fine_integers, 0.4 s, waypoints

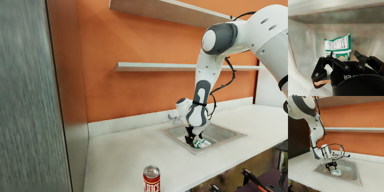R 525 -162 63, -2 -40 -92, -12 91 -40, 88. Camera -49 456 513, 92 -37 -13, -38 -93 -4
52463,-16154,6331,1708,-30283,6335,8758

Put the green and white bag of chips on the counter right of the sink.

53053,-17435,4209,1569,-29787,8011,8758
